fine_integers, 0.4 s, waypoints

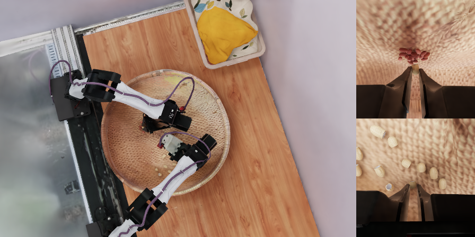R 354 -68 30, -24 27 -93, 73 69 1, 12. L 235 91 44, -25 1 -97, -3 -100 0, 12. Camera 282 -125 1493, 6 14 -99, 96 -28 2
35365,-6820,3036,-11068,-25768,-2196,1170,23488,9087,4444,-31121,453,3990,1222

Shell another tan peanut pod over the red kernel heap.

34877,-7191,2823,-11102,-25303,-2098,828,22411,9896,5490,-30806,516,5022,840
